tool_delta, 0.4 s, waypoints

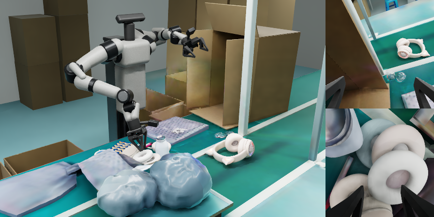R -93 738 1511, 32 92 -24, -20 -18 -96, 48. L 206 403 1999, 59 37 -72, -81 28 -52, 89. Camera 818, 0 34 94, 100 0 0

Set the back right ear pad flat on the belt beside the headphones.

R498496520502499500497
